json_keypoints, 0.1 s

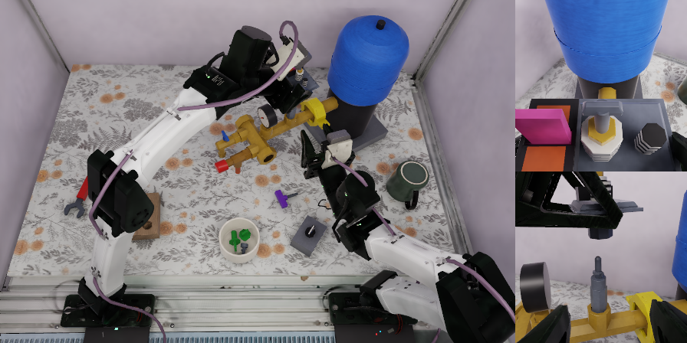R 327 -157 266, 95 28 11, 28 -96 3, 48. L 428 -115 319, 48 -74 -48, -85 -52 -5, 80. Camera -161 4 956, 49 -4 -87, -1 -100 4
{"right": {"points": [212.0, -190.5, 252.5, 317.2, -124.5, 264.7, 336.0, -190.2, 266.5]}, "left": {"points": [370.7, -26.2, 376.3, 385.8, -140.7, 317.0, 470.6, -88.7, 321.6]}}

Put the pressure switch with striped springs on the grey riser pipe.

{"right": {"points": [212.0, -190.5, 252.5, 317.0, -123.9, 264.6, 336.2, -190.8, 266.6]}, "left": {"points": [369.3, -26.8, 374.6, 399.5, -131.3, 316.0, 450.5, -101.1, 318.4]}}
